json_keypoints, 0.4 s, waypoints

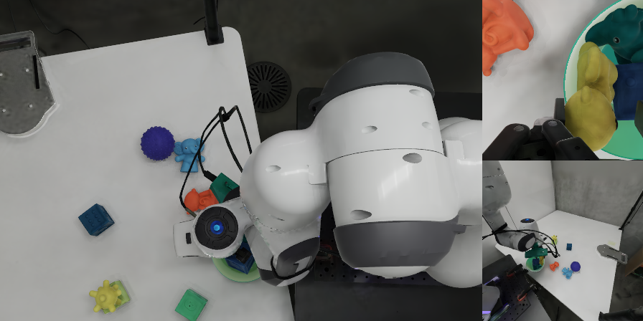R 366 52 109, 0 1 -100, -80 60 0, 58. Camera 327 100 1234, 0 -20 -98, -100 -2 0
{"arm": {"points": [366.1, 51.2, 229.2, 397.7, 29.0, 109.0, 334.8, 75.7, 109.4]}}

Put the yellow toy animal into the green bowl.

{"arm": {"points": [363.0, 51.2, 305.2, 401.2, 23.3, 184.9, 324.0, 80.2, 185.4]}}
